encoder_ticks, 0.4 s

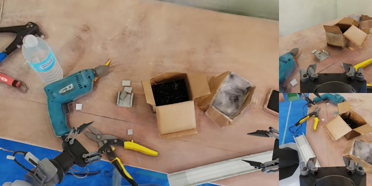R joints -143 34 95 118 31 0 -69, 226 -342 143, 28 62 -73, 93 -35 6, 72. L joints 100 -53 -24 -133 -7 20 19, 314 59 86, 60 -64 -48, -76 -65 -9, 73. Camera 117 -39 992, 32 -3 -95, -8 -100 0
423,2434,3125,3387,2405,2051,1262,72,3191,1440,1780,540,1972,2277,2268,73

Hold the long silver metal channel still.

374,2262,3025,3387,2301,2152,1296,72,2970,1490,1993,542,2052,2406,2433,72
